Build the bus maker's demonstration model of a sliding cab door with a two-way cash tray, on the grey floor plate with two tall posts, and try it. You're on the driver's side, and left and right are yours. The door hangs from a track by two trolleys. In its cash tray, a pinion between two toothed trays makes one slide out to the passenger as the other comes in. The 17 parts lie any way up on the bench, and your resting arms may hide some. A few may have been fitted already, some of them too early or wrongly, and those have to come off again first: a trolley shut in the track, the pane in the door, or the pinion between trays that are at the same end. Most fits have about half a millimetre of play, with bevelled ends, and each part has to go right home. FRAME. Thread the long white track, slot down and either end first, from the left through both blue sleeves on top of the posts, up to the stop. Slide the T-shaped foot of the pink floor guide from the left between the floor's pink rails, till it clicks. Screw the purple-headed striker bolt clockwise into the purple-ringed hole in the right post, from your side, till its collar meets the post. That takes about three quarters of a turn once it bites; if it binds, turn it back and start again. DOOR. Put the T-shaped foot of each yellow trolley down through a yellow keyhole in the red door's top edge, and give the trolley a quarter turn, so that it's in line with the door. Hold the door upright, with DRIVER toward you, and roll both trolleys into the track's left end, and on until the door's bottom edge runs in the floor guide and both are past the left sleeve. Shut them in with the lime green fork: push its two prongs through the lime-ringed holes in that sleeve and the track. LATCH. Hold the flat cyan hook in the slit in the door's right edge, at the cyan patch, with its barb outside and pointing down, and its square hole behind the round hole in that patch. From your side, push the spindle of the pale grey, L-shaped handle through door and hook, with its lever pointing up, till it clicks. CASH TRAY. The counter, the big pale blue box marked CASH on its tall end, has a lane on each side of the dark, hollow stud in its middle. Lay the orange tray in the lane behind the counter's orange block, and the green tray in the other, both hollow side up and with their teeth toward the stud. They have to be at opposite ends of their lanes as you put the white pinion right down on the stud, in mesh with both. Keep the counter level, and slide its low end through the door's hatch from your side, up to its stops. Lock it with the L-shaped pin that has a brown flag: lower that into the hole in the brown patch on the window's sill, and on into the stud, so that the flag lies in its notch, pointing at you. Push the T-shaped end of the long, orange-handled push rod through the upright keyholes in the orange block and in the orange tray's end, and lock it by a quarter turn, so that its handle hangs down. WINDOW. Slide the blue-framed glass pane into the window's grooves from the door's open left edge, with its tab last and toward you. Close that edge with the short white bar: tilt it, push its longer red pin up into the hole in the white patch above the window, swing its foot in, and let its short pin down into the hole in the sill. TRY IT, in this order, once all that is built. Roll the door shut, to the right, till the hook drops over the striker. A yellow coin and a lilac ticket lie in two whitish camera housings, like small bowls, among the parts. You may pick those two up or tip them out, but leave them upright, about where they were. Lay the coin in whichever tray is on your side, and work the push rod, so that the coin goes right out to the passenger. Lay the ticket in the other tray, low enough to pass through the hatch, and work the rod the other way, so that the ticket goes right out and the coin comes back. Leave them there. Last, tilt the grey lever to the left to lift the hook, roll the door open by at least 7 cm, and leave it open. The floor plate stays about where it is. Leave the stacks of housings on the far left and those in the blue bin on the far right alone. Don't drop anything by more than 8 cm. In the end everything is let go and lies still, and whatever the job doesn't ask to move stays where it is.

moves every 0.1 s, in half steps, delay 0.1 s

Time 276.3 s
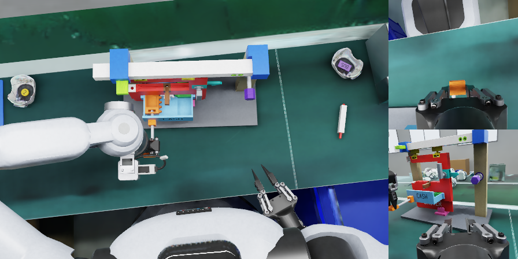C580 R539784276454523586589506546026e641706218 L471793285514599497401514498031e380683264

L498504496500500470490
L498504494498500468490
L498504498498498468490
L498504498500498468490
